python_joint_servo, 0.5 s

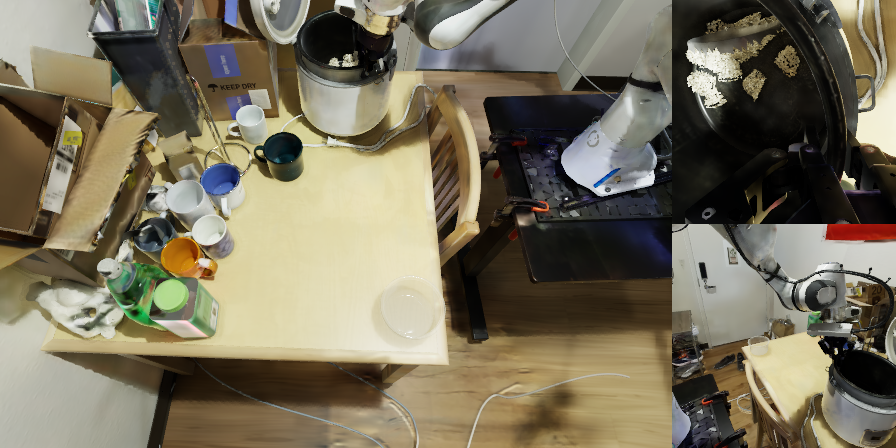R joints -7 12 -7 -121 -16 141 -26, 587 -174 237, 10 -23 -97, -39 89 -25, 15. Camera 677 568 887, -1 -45 -89, -100 4 0
arm.servo_j([-0.123, 0.205, -0.115, -2.109, -0.287, 2.453, -0.455])
arm.gripper.move(0.015)

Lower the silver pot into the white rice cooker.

arm.servo_j([-0.126, 0.220, -0.115, -2.093, -0.282, 2.451, -0.463])
arm.gripper.move(0.000)
